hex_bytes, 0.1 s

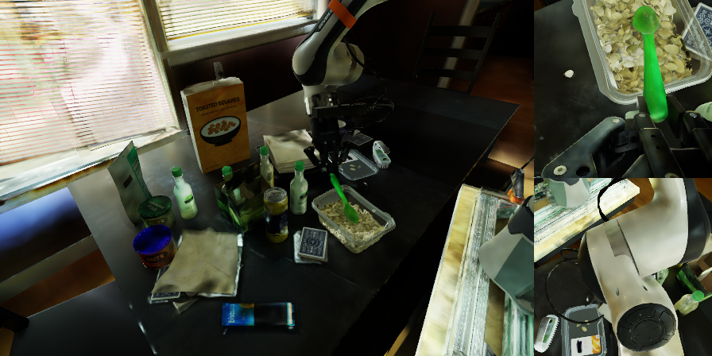R 159 441 588, 13 81 -57, -97 -2 -25, 22. Camera 544, -3 60 80, 100 5 0

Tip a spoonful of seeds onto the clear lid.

7F77FF80D7FE8127FFFFE
